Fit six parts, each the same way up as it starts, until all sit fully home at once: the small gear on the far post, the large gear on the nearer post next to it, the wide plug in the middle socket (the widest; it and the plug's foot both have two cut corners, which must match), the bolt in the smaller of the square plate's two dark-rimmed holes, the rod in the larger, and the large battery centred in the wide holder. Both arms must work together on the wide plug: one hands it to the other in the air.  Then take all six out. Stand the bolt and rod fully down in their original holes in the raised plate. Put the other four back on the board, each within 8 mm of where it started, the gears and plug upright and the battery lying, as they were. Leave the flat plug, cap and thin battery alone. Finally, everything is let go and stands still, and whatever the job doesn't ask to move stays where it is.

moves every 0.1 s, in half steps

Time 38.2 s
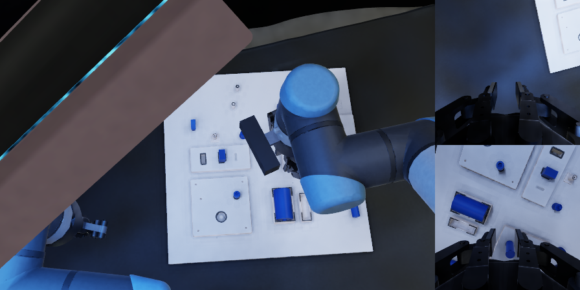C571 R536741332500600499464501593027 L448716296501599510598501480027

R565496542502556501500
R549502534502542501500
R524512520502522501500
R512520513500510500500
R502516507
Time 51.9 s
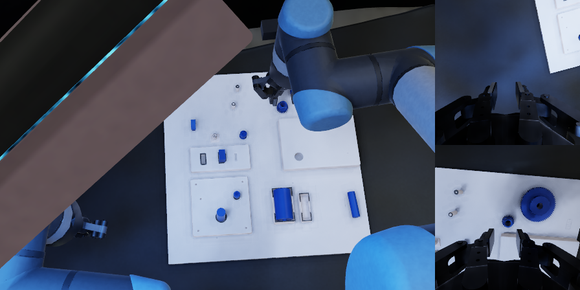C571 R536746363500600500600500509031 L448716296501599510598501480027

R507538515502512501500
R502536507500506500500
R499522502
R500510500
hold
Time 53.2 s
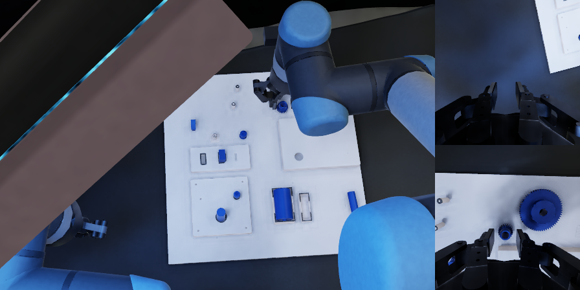C571 R537754365500600500600500505031 L448716296501599510598501480027

R500508500
R500504500
hold
hold
hold
R500498500500500500469
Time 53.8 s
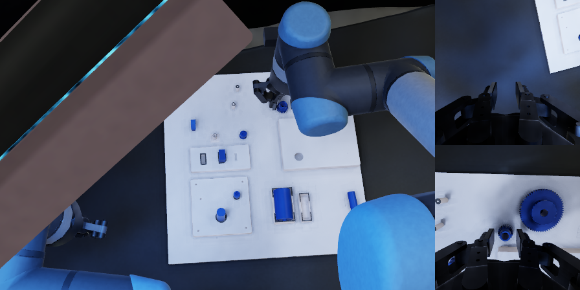C571 R537755365500600500600500505030 L448716296501599510598501480027

R499494502500500500469
R499482502500500500471
R499468502502500501486
R497444503502500501486
R492428505502500501486
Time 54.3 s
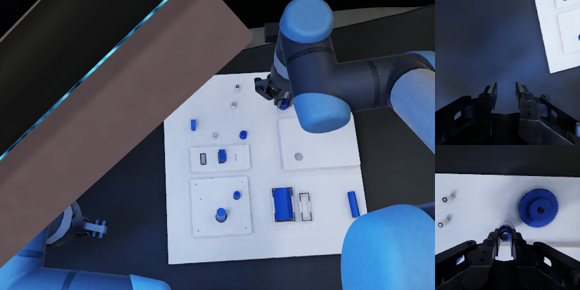C571 R537749364500600500600500505014 L448716296501599510598501480027

R466442517
R443466527
R412490541
R399496547
R407506542
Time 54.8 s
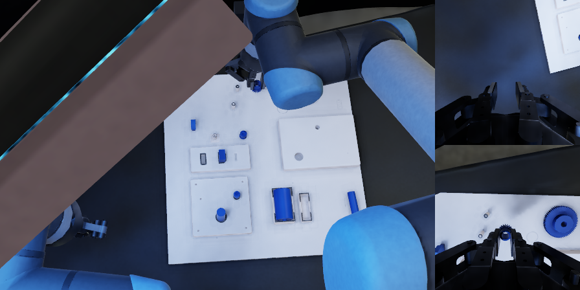C571 R521744372500600500600500505014 L448716296501599510598501480027

R430510531
R464518516
R482522508
R495516502
R496508500
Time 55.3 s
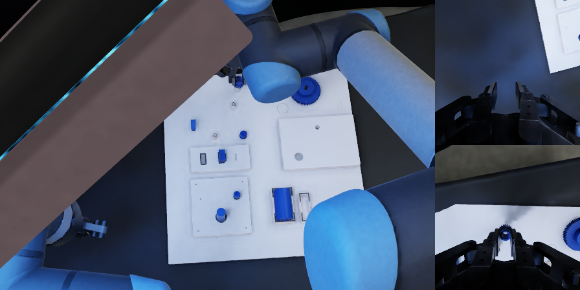C571 R515748375500600500600500505014 L448716296501599510598501480027

hold
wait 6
R500504500
R501508498
R501510498
R501510498
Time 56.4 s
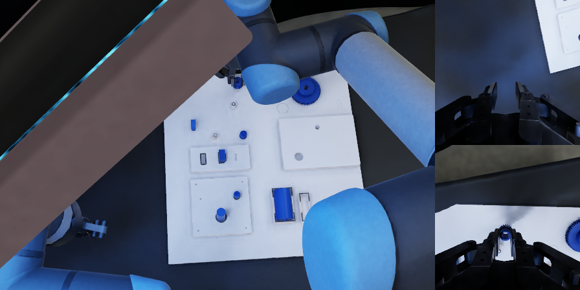C571 R514749375499600501600500505014 L448716296501599510598501480027

R501508498
R501508498
R501508496
R501508496
R501508496
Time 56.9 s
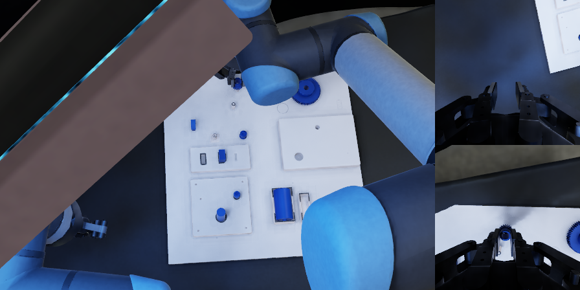C571 R514750375499600501600501505014 L448716296501599510598501480027

R501508498
R501514496
R501518496
R501522496
R501522498
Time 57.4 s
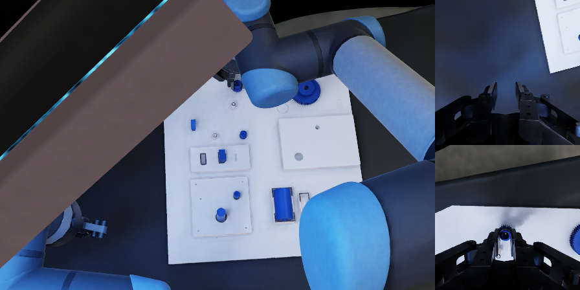C571 R514753375500600501600500505014 L448716296501599510598501480027

R501516498
R501508498
R501504498
R501502498
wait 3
R501500498500500500516
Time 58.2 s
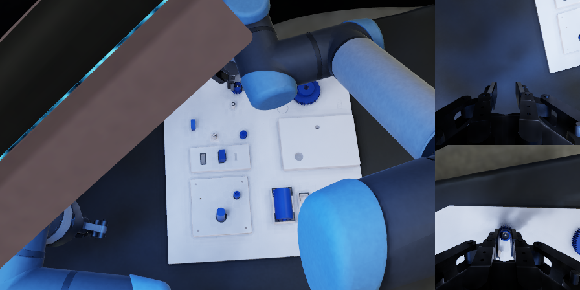C571 R514754375500600500600500505014 L448716296501599510598501480027

R501500498500500500516
R503484499500500500516
R502466501500500500507
R515454501500500500518
R527452502500500500518
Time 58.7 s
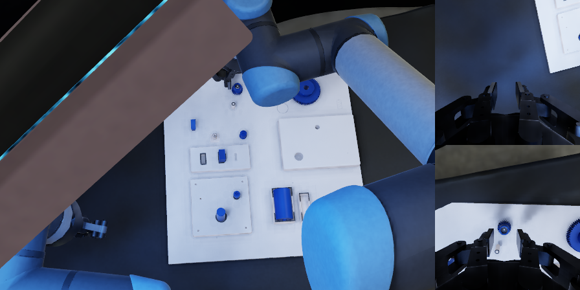C571 R515751374500600500600500505032 L448716296501599510598501480027

R570468503502500501516
R601486500
R631500498
R637500499
R618502500
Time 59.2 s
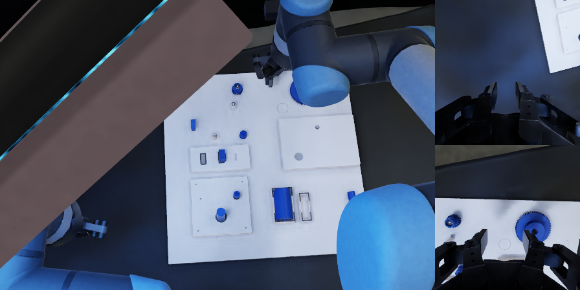C571 R540748374500600500600500505048 L448716296501599510598501480027

R592504499
R549514500
R525522501
R504516501
R502506501
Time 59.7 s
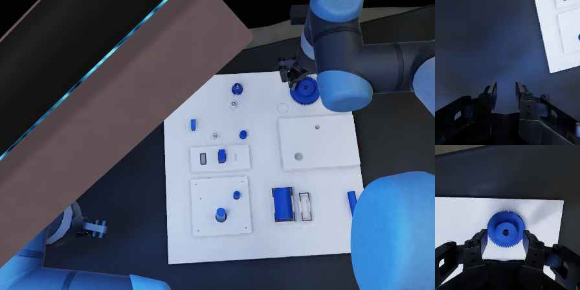C571 R549752374500600500600500505048 L448716296501599510598501480027

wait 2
R502504501
R502510501
R502516501
R500518500
R500516500
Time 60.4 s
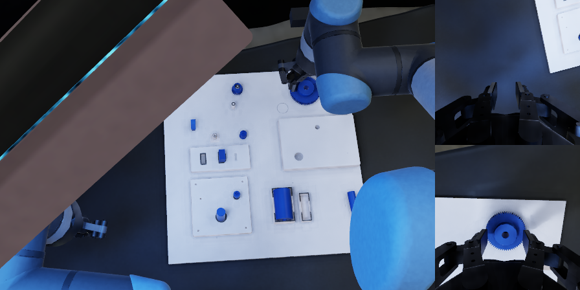C571 R549754374500600501600500505048 L448716296501599510598501480027

R500512500
R500508500
R501506498
hold
hold
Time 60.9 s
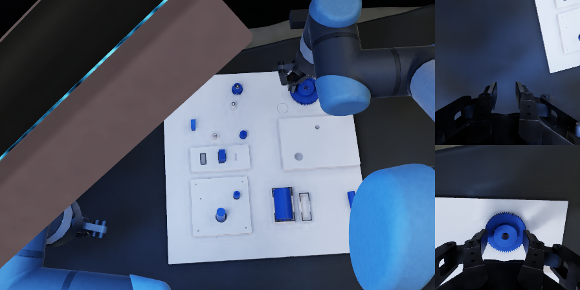C571 R549755374500600501600500505048 L448716296501599510598501480027

hold
hold
R501498503500500500460
R501494503500500500460
R501480503500500500460
R499468502500500500469
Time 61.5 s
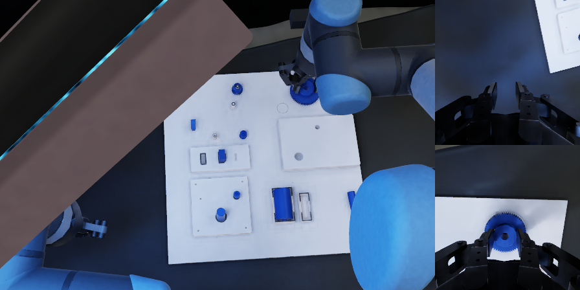C571 R549754374500600500600500505031 L448716296501599510598501480027

R496444500500500500469
R489430500501500498469
R462440494
R438464489
R400486481502498501490
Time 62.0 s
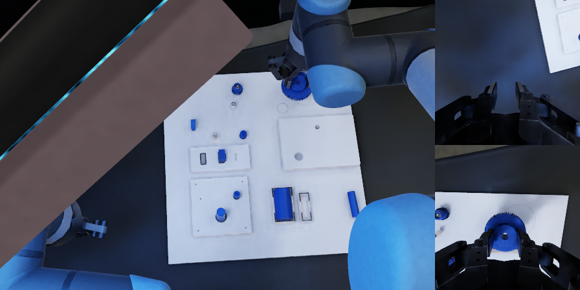C571 R542745371500600499600500505031 L448716296501599510598501480027

R381490476
R369496474502496501490
R373498473
R400504481
R424508486500498500490
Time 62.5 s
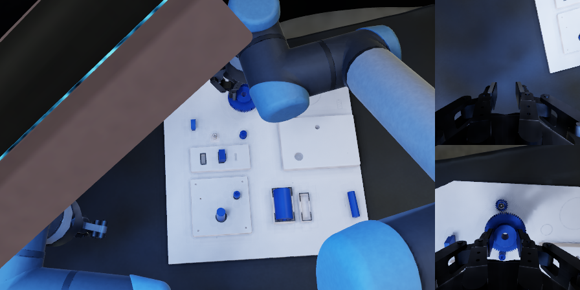C571 R516745366500600500600500507031 L448716296501599510598501480027

R462518494
R479522499
R495516502
R497506501
hold
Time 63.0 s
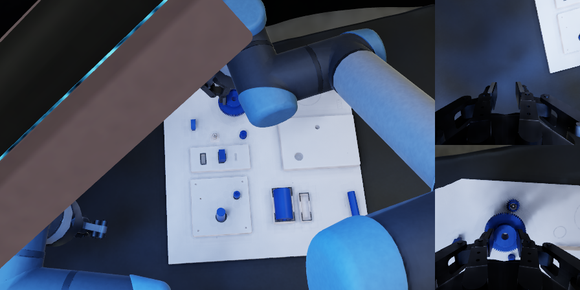C571 R512748365500600500600500508031 L448716296501599510598501480027

hold
R498502499
R498506499500504500490
R500508500
R500508500
R500506500
R501506498
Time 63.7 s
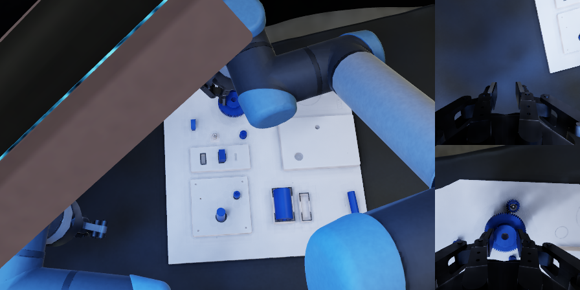C571 R512750365500600500600500506031 L448716296501599510598501480027

R501506498
R499506497
R500506500
R500508500
R500510500
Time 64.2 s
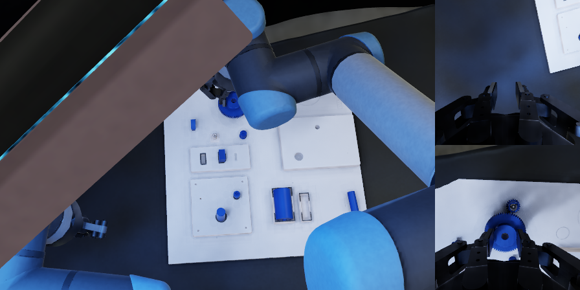C571 R512751365500600500600500506031 L448716296501599510598501480027

R500512500
R500514500
R501516498
R501516498
R501514498
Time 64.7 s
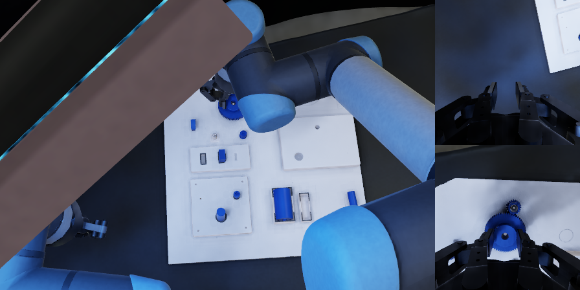C571 R512754365500600500600500506031 L448716296501599510598501480027

R500510500
R500504500
hold
hold
hold
R500500500500500500517
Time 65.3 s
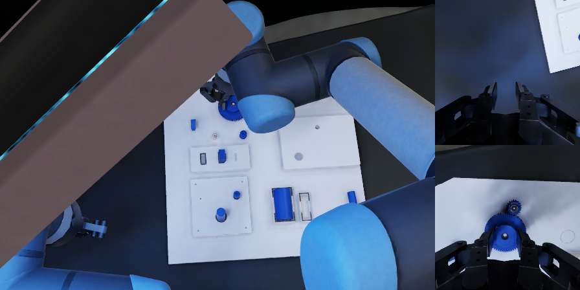C571 R512754365500600500600500506031 L448716296501599510598501480027

R500500500500500500517
R500486500500500500517
R500470500500500500510
R501456513502500501482
R505452527502500501482
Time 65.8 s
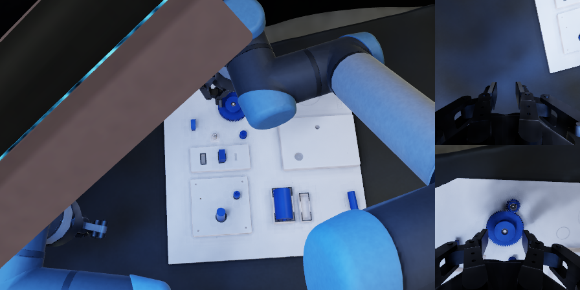C571 R512751365500600499600500506046 L448716296501599510598501480027

R511472551502502501484
R514492563
R509514548
R505522526
R500516506
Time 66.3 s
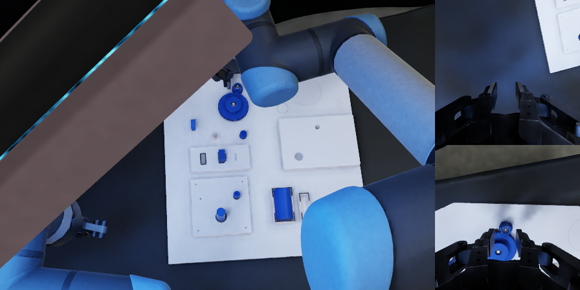C571 R514751374500600500600500505030 L448716296501599510598501480027

R500506504
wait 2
R499506502
R499512502
R500516500
R500516500
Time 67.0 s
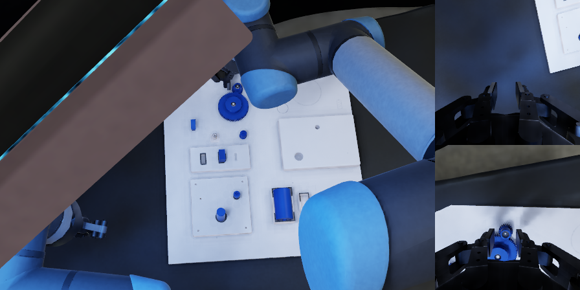C571 R514753375500600500600500505030 L448716296501599510598501480027

R500514500
R500512500
R501508498
R501504498
hold
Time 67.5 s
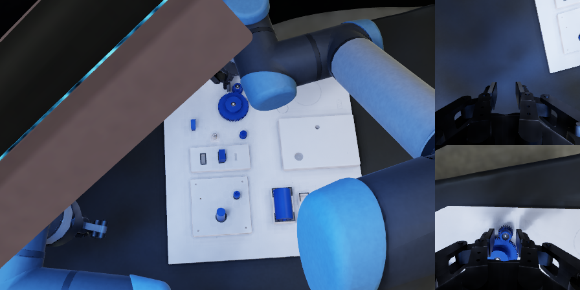C571 R514755375500600500600500505030 L448716296501599510598501480027

hold
hold
R500498500500500500470
R499494502500500500470
R499486502500500500472
R499480502500500500487
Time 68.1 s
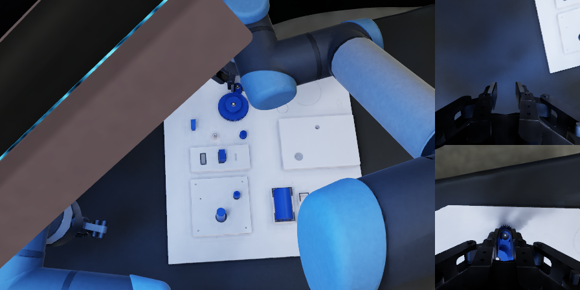C571 R514754375500600500600500505014 L448716296501599510598501480027

R499472502500500500486
R499468504502500501486
R501456503
R503446503
R524450492
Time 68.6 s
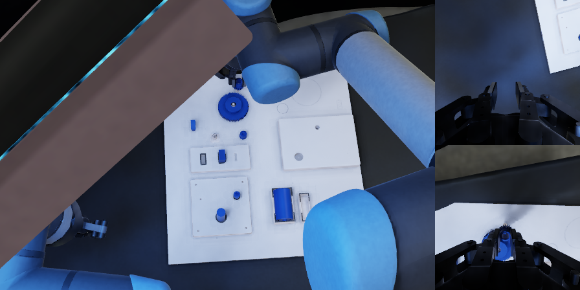C571 R515747374500600500600500505014 L448716296501599510598501480027

R545458483
R579478466
R597488458
R595508459
R577516467
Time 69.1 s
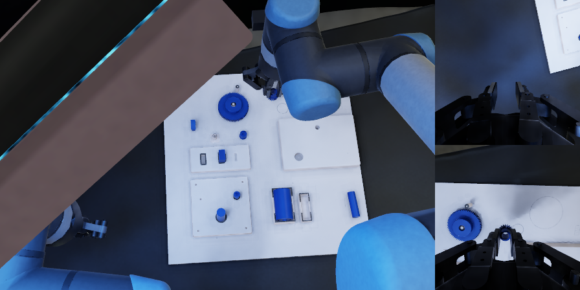C571 R531745367500600500600500505014 L448716296501599510598501480027

R543528482
R523532491
R504532500
R503530499
R500522500
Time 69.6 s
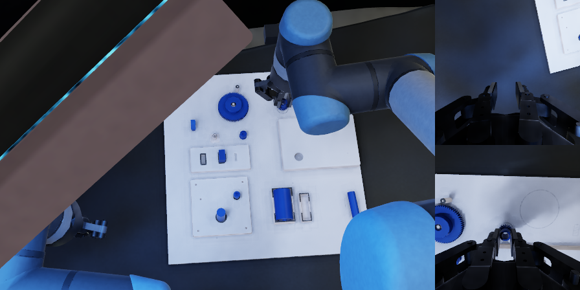C571 R537753365500600501600500505014 L448716296501599510598501480027

R500516500
R500506500
hold
hold
hold
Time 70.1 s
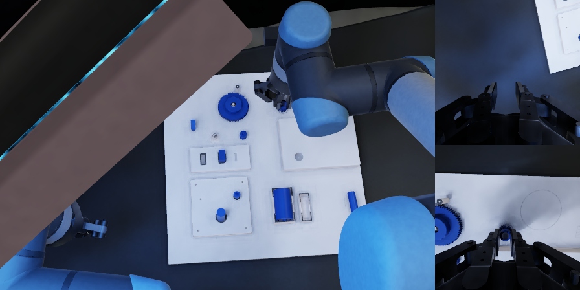C571 R537754365500600501600500505014 L448716296501599510598501480027

R500500500500502500516
R500500500500502500516
R500488500500500500516
R500476500500500500506
R493458502500500500518
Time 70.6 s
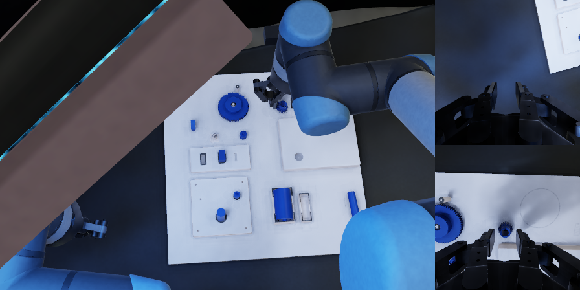C571 R537753364500600500600500505030 L448716296501599510598501480027

R484450503500500500518
R454462504500500500518
R430482505502500501506
R402498505
R393502504
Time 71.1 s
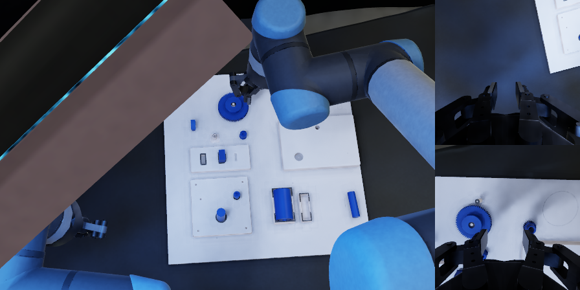C571 R524747364500600500600500505048 L448716296501599510598501480027

R409508504
R432512504
R464518504
R481522504
R496514505
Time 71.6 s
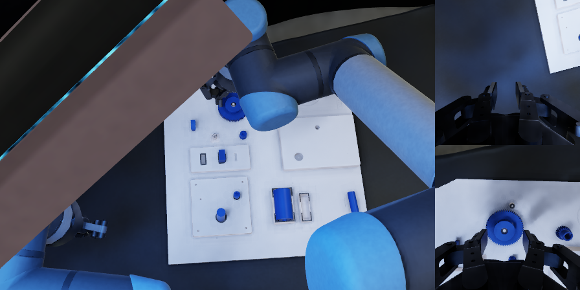C571 R512751365500600500600500505048 L448716296501599510598501480027

R497506503
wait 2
R497506501
R497512501
R499516502
R500518500
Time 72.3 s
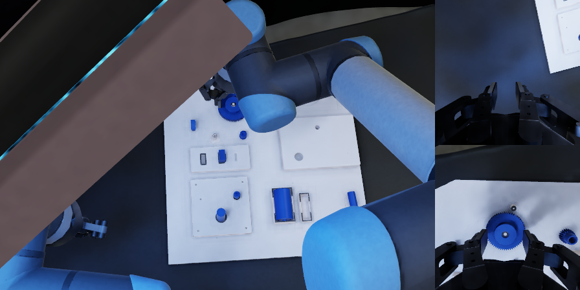C571 R512753365499600500600501505048 L448716296501599510598501480027

R501516498
R501512498
R501506498
R501504498
hold
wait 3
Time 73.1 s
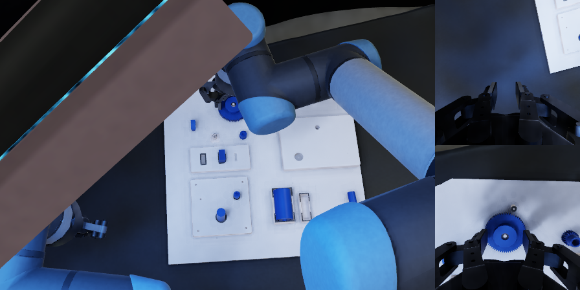C571 R512755365499600500600501505048 L448716296501599510598501480027

R499498502500500500460
R499494502500500500460
R499486502500500500460
R499480502500500500469
R499472502500500500469
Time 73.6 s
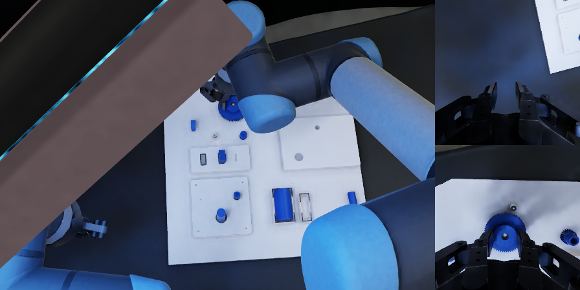C571 R512754365500600500600500505031 L448716296501599510598501480027

R499468504500500500469
R500456504
R502446505
R526448510
R549458517
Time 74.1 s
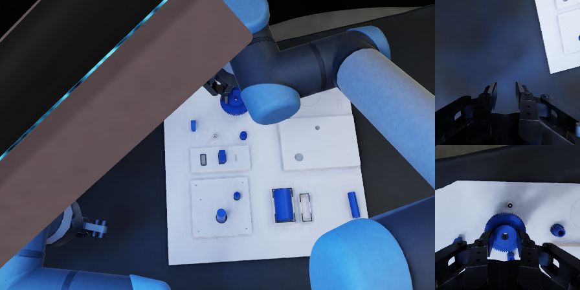C571 R513747365500600499600500505031 L448716296501599510598501480027

R589476525
R613488530
R632496531
R633496533
R610506527
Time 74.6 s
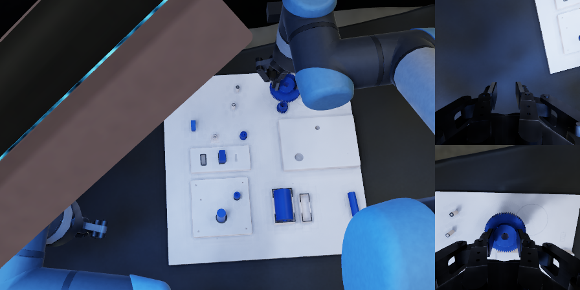C571 R540745372500600499600500505031 L448716296501599510598501480027

R586516522
R547528511
R525534507
R506534502
R502532501
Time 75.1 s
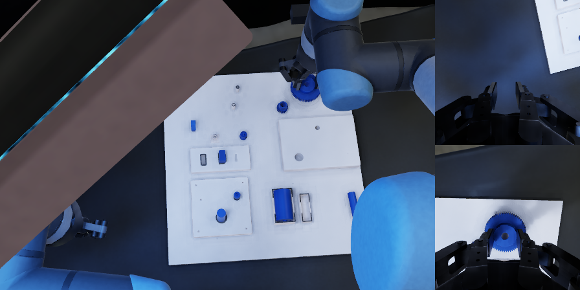C571 R549752374500600500600500505031 L448716296501599510598501480027

R500522500
R502516501
R502506501
hold
hold
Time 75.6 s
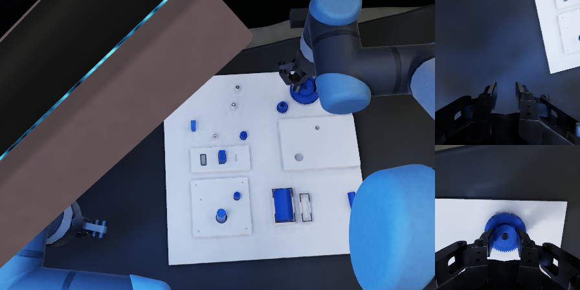C571 R549755374500600500600500505031 L448716296501599510598501480027

hold
R500500500500500500517
R500500500500500500517
R500486500500500500517
R500472500500500500511
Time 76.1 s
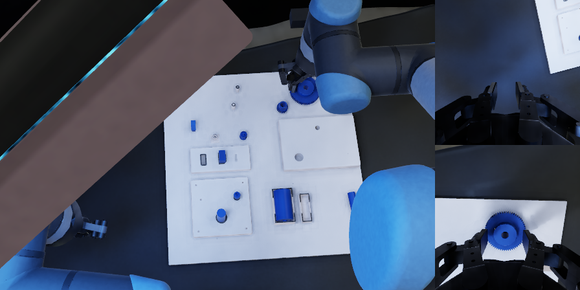C571 R549754374500600500600500505048 L448716296501599510598501480027

R492456493502500501479
R483448489503500499479
R455462466503500499479
R433480447500500500494
R407492424
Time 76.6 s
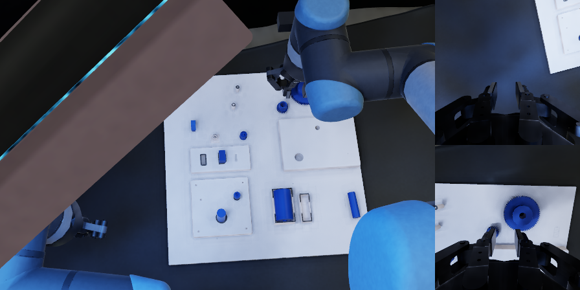C571 R543748368500600500600500505027 L448716296501599510598501480027

R396490418
R389492411
R389492411
R392494412
R397492416
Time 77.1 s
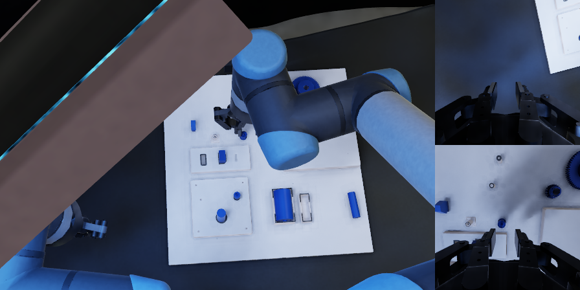C571 R516747346500600499600500505027 L448716296501599510598501480027

R419498433
R436502448
R467512475
R483520487
R498516499
